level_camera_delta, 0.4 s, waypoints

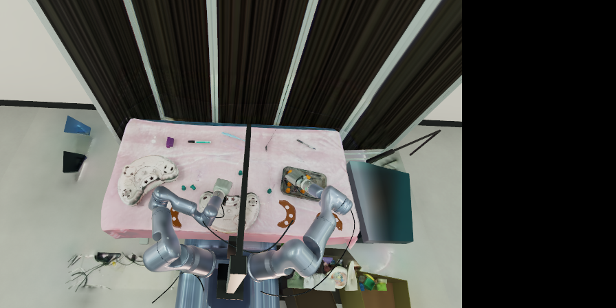R 358 1331 575, -28 92 -28, -52 10 85, 36, tips -21 92 122, -37 124 139, -40 79 98, -51 82 79, -68 78 74. L 9 1292 508, 16 97 -17, 29 11 95, 91, tips -8 68 136, 4 150 141, 15 78 86, 28 81 72, 46 79 68. Camera 1382, 2 86 51, 100 -3 0

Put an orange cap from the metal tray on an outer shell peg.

R501507502500500499499 L511509500498501500498t500500500i500500500
